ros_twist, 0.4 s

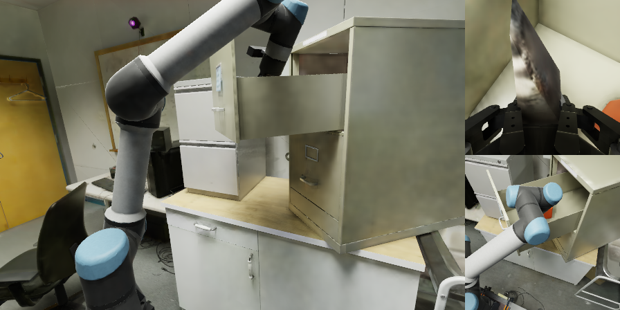R 499 -194 555, 17 50 -85, 97 -24 5, 35. Camera -228 -553 563, 81 53 -23, 54 -84 -6

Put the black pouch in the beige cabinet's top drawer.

twist: {linear: {x: 0.000, y: 0.001, z: -0.001}, angular: {x: 0.01, y: 0.00, z: 0.00}}
gripper: {position: 0.000}
